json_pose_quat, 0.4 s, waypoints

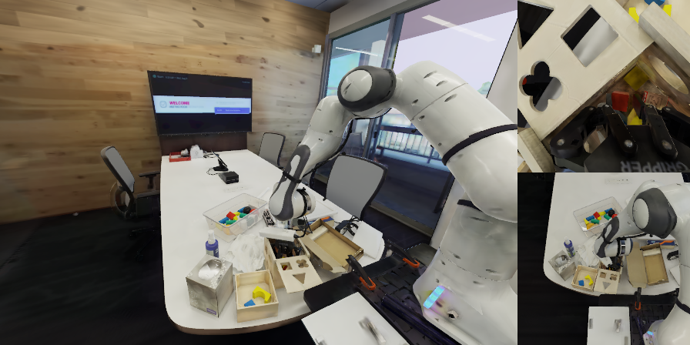R 374 233 45, -37 11 -92, 78 58 -24, 39. Camera -106 577 656, 86 -39 -34, -41 -91 2
{"arm": {"position": [0.374, 0.233, 0.045], "rotation": [0.191, -0.455, -0.869, 0.037], "gripper": 0.039}}

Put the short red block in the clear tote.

{"arm": {"position": [0.375, 0.233, 0.044], "rotation": [0.186, -0.464, -0.865, 0.043], "gripper": 0.038}}
